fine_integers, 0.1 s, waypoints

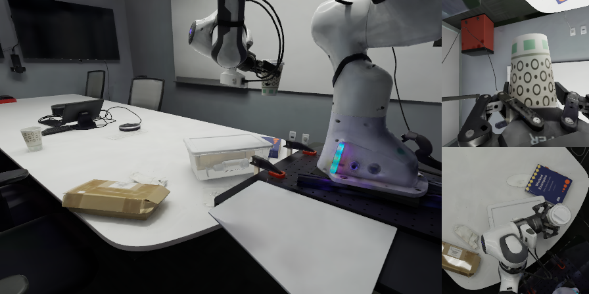R 353 -228 390, -33 -87 -37, 93 -37 2, 80. Camera -113 623 431, 61 -72 -33, -76 -64 0
35299,-22833,38966,18017,12086,-12072,8021

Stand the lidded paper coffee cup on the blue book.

41568,-32130,37029,19267,11344,-12785,7927
